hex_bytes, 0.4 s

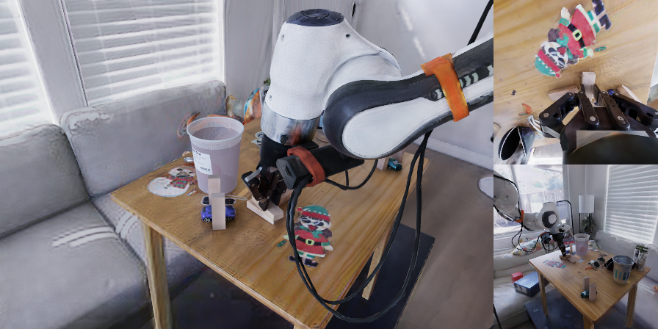R 48 395 511, -11 98 17, -85 0 -53, 24. Camera 434, 1 52 85, 100 -1 0

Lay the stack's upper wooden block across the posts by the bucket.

7719155D08527FE960FFE
